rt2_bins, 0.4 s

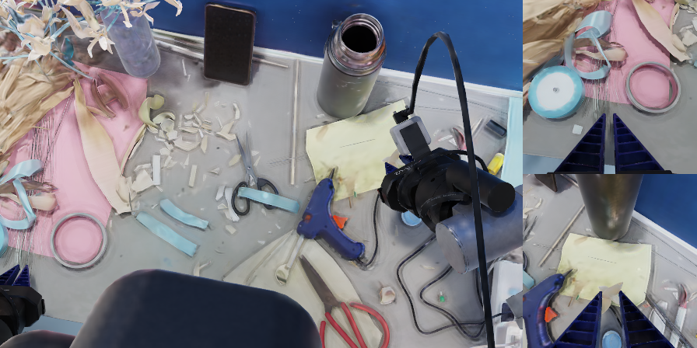R 415 -217 79, 47 37 -80, 62 -78 0, 23. L 153 320 48, 67 8 -74, 12 -99 0, 12. Camera 122 -60 1151, 22 4 -98, 18 -98 0

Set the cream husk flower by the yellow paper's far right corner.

0 159 97 120 132 126 113 215 128 128 128 128 128 128 225
